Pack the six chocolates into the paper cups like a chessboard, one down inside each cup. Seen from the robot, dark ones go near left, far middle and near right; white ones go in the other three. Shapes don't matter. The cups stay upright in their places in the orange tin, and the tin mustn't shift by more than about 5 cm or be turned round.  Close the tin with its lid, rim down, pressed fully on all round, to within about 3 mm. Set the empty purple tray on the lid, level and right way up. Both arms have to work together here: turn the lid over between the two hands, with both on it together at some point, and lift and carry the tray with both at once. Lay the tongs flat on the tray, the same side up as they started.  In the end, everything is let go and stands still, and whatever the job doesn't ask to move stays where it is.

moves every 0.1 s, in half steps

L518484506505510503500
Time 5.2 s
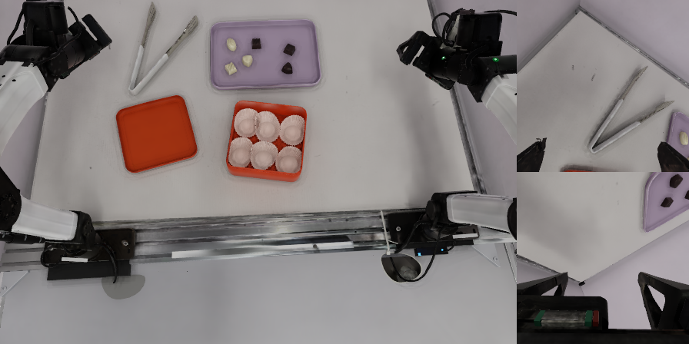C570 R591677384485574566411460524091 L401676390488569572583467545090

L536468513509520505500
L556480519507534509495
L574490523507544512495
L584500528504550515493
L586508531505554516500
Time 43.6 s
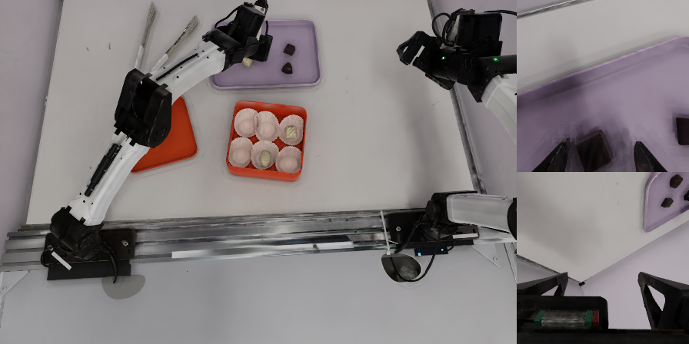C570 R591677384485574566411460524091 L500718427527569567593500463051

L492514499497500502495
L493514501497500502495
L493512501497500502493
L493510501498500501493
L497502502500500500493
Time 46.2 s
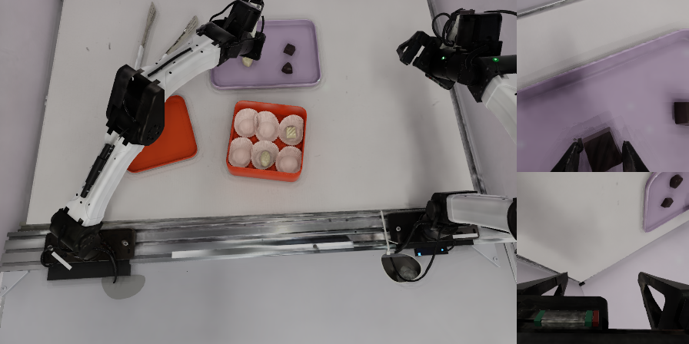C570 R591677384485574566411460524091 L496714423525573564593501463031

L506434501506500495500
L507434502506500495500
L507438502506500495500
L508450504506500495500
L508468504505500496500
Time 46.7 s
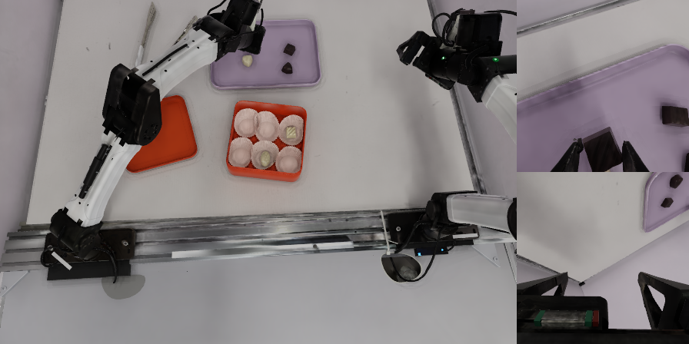C570 R591677384485574566411460524091 L496707424526571565593501463031

L507488502
L504504499
L503512498
L503516498
L502514499
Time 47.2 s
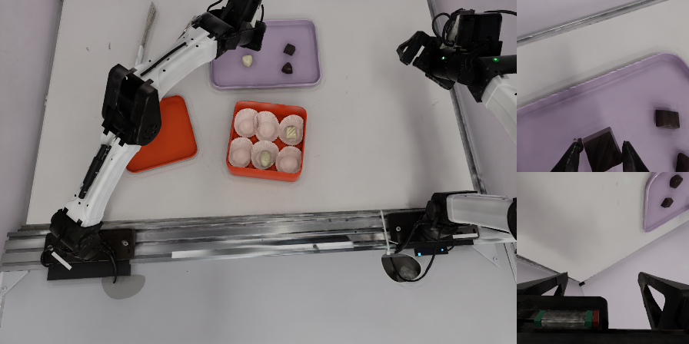C570 R591677384485574566411460524091 L497704424527570566593500462031

L500512500
L498516501
L498516501
L498516501
L498516501
L503486495502502499500
L509458488506506498500
L509448485508508497500
L514440466507516499500
L518428452507524499500
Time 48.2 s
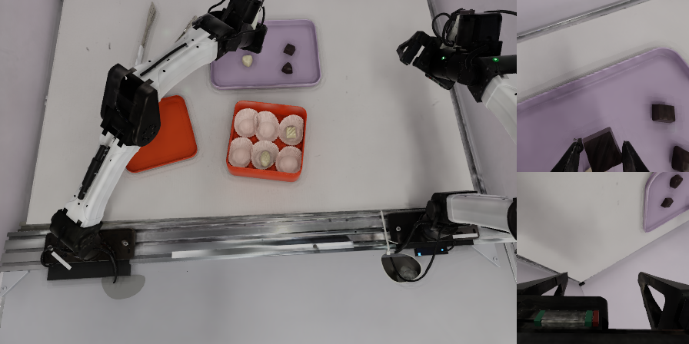C570 R591677384485574566411460524091 L497704421527571564592501460031

L526424436507534502500
L532428424505542503500
L534440414505546506500
L533456410502548509500
L531464407500548510500
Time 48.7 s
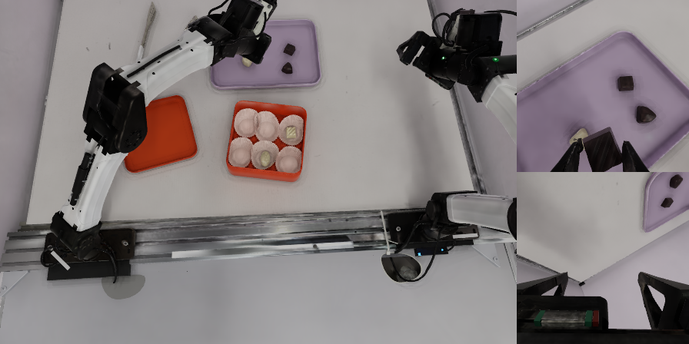C570 R591677384485574566411460524091 L502697407536574557581505442031

L531468407500548510500
L524472402499548511500
L522472399497548512500
L521476397496550514500
L519478395496550514500
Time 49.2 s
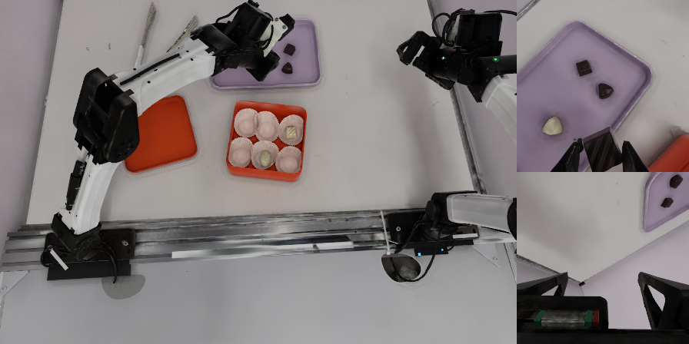C570 R591677384485574566411460524091 L508694392544577545563509423031

L515484394494550515500
L513490390492548516500
L513490390491548515500
L512492389491548515500
L509494389491548515500
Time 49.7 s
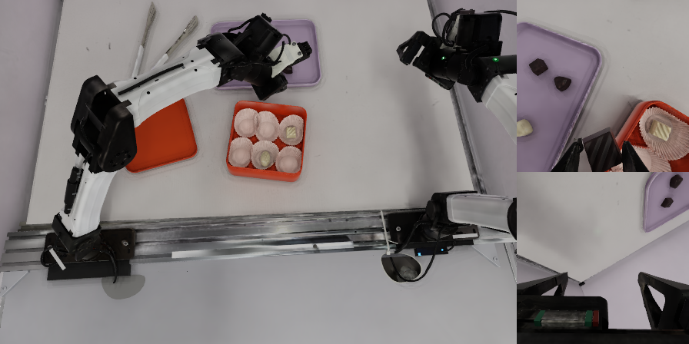C570 R591677384485574566411460524091 L513694375547583531540511409031

L508494387491548515500
L506494388491548515500
L505494387491550515500
L505492387490548516500
L504488389491548515500
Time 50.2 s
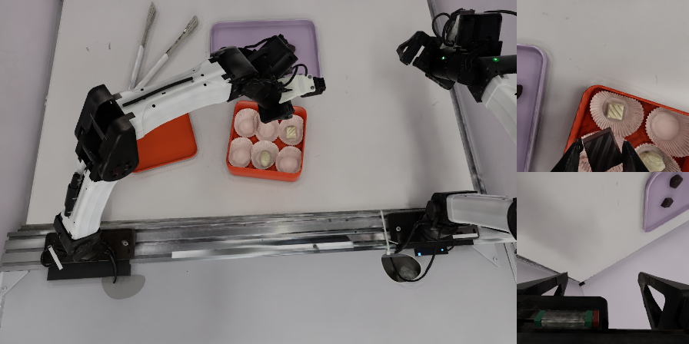C570 R591677384485574566411460524091 L517696357544588515514510401031

L508486391491548512500
L512484396491548512500
L510498406490544510500
L507516413490542510500
L501556430489532511500
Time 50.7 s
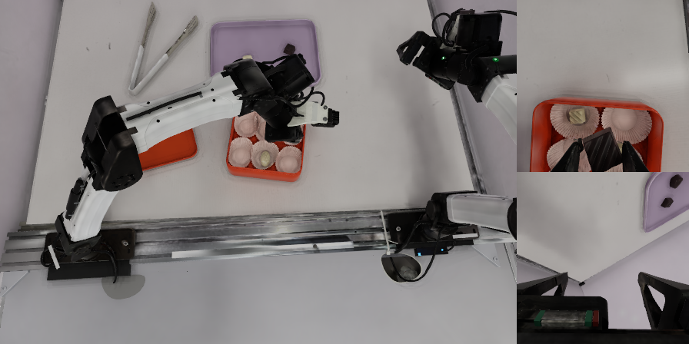C570 R591677384485574566411460524091 L522693341542590504490509401031

L496582447489526511500
L489602463487516513500
L487608474489512511500
L491594482490508510500
L496564485492508503500
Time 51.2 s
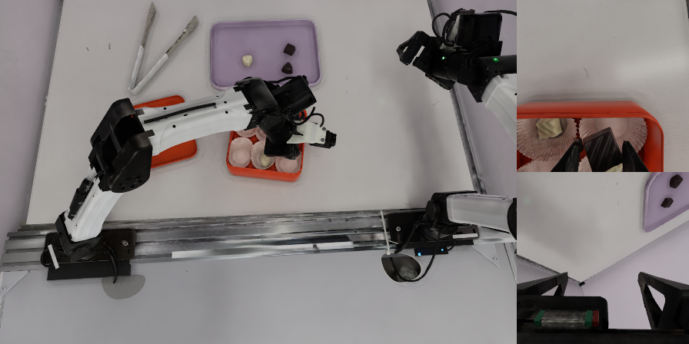C570 R591677384485574566411460524091 L521706337537593498483505402031

L496552485492508503500
L492548483492506503500
L491552482491506505500
L488556482492506506500
L488554482491506507500
